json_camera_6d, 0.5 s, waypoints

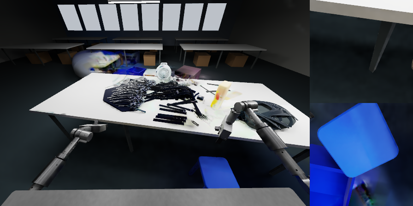R 470 255 770, -1 79 61, 55 -51 67, 78. L -449 192 889, 0 7 100, 100 0 0, 78. Base. Camera 801, 0 -79 -61
{"right": {"position": [0.470, 0.255, 0.770], "rotation": [-0.836, -0.340, 0.431, 0.548, -0.506, 0.666], "gripper": 0.078}, "left": {"position": [-0.449, 0.192, 0.889], "rotation": [-0.004, -0.997, 0.074, 1.000, -0.004, -0.001], "gripper": 0.078}, "base": [0.000, 0.000, 0.000]}

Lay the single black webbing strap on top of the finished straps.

{"right": {"position": [0.470, 0.254, 0.770], "rotation": [-0.835, -0.341, 0.431, 0.549, -0.505, 0.666], "gripper": 0.078}, "left": {"position": [-0.450, 0.192, 0.889], "rotation": [-0.004, -0.997, 0.074, 1.000, -0.004, 0.000], "gripper": 0.078}, "base": [0.025, 0.000, 0.024]}
